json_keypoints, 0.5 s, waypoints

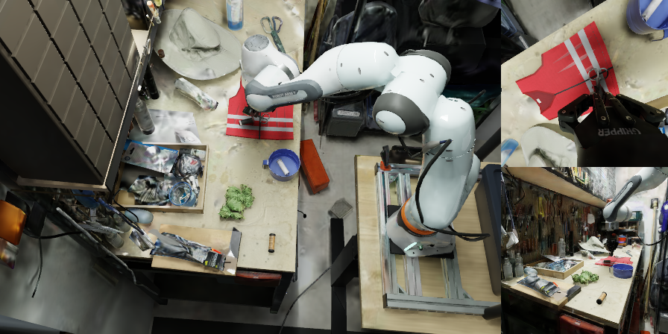R 534 -335 69, 0 -1 -100, 43 90 -1, 8. Camera 475 493 1265, 4 -46 -89, -100 -9 0
{"arm": {"points": [534.0, -333.6, 189.3, 528.2, -347.5, 69.4, 540.3, -321.9, 69.2]}}

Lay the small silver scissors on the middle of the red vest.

{"arm": {"points": [527.6, -398.5, 169.2, 525.8, -409.4, 49.3, 534.3, -391.2, 49.2]}}
